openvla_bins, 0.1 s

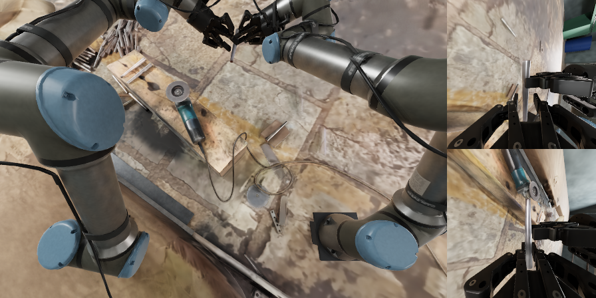R 55 -419 707, -75 10 65, -64 -35 -69, 17. L 31 -389 692, 76 32 57, 63 -14 -76, 38. Camera 873, 0 -33 -94

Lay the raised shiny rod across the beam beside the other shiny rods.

128 128 128 128 128 128 1 129 128 128 128 128 128 112
